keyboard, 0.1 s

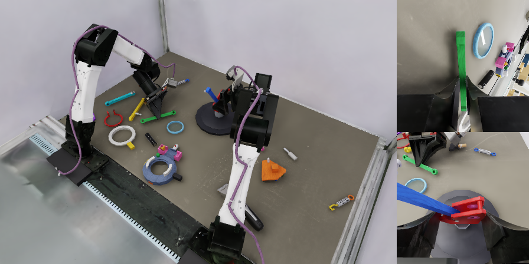R 82 676 800, -77 26 58, 60 0 80, 70. L -171 757 808, 58 64 -51, 29 -74 -60, 10. Camera 776, 0 73 68, 100 1 0

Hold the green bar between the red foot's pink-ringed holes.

R> x41 L> x10
